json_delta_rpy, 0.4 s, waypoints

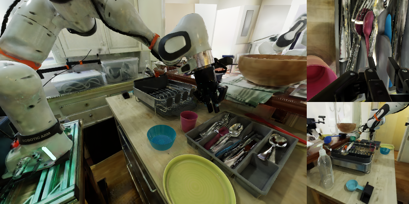R 618 -324 136, 11 -38 -92, 7 -92 38, 23. Camera 232 -554 370, 42 80 -44, 87 -49 -6

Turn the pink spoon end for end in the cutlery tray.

{"done": true}
